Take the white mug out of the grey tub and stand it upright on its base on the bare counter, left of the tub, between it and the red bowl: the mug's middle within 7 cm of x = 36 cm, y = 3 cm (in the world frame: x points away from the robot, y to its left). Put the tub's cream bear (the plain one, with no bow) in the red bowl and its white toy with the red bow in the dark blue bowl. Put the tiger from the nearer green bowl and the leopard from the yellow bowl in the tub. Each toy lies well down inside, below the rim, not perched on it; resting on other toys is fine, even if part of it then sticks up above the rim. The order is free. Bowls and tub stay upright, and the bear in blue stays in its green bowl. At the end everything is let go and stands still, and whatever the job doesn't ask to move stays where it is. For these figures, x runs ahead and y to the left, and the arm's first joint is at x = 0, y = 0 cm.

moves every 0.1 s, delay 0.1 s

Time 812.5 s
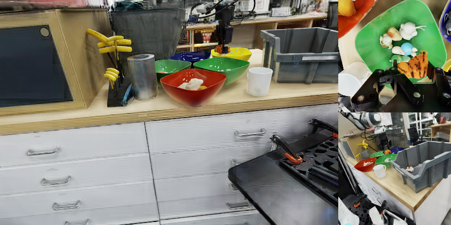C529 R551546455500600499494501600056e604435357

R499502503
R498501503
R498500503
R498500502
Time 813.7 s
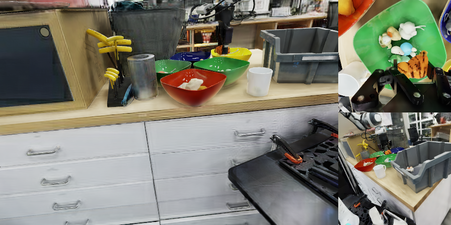C529 R551546456500600499493501600056e603435357

R518437497
R530427493
R542439491
R548456489499499500490
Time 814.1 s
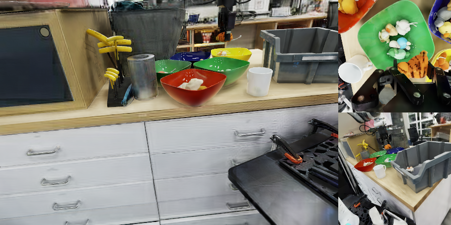C529 R554531457500600500494500600056e607433353

R551471488
R537486488
R538496486498498500490
R541502485
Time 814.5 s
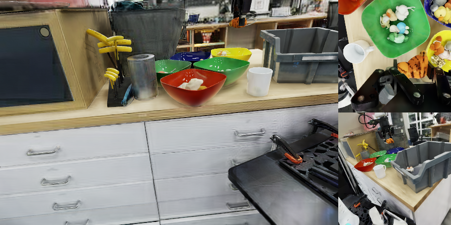C529 R567521458499600501493499600056e612431348

R548504484
R539502484
R540503484
R540505484499498500490
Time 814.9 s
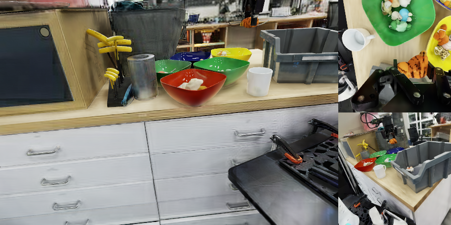C529 R578522458500600500492500600056e615431345

R546508484
R536507485
R537508486
R538508487
